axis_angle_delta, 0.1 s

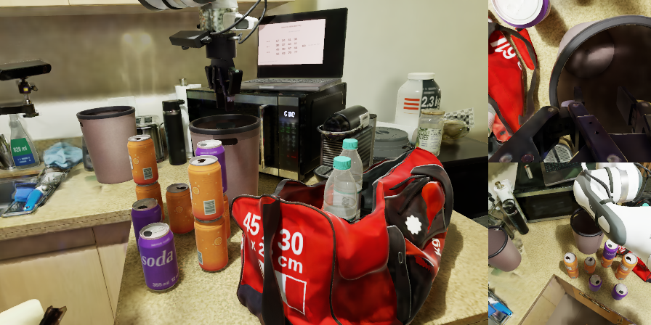R 608 141 306, 5 6 -100, 17 98 7, 40. Camera 95 -487 438, 63 70 -33, 73 -68 -5

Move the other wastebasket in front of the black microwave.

position: -1.8 6.2 0.8; rotation: 0.37 -0.59 0.72 8.3; gripper: 4.0
